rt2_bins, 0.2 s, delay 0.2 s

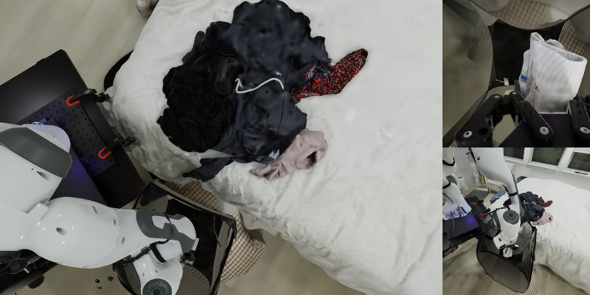R 166 -535 137, -2 0 -100, 62 -79 -1, 51. Camera 476 -345 1136, 2 3 -100, 84 -54 0

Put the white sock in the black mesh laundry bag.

0 128 128 124 128 128 128 213
